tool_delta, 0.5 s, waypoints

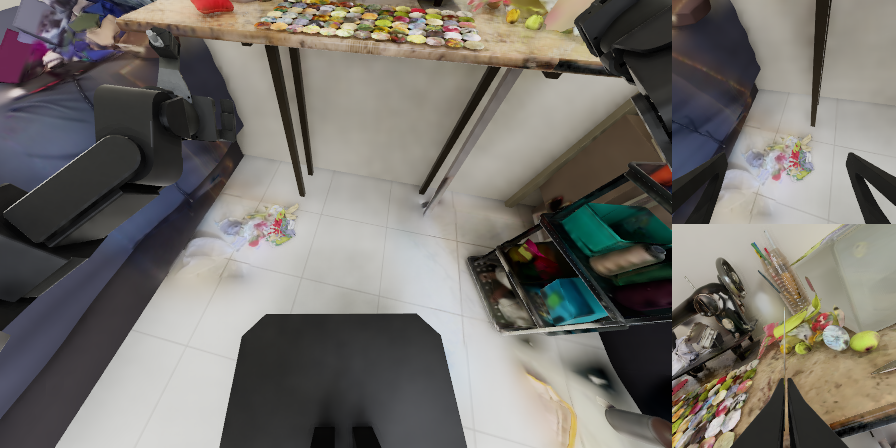R 390 86 428, 18 -1 98, 85 50 -15, 2. L -259 241 388, -11 53 84, 99 14 4, 99. Base. Camera 157, 1 86 51, 100 -1 0

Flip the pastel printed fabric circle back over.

R492506502498499494499 L500500500500500500500 B500500500
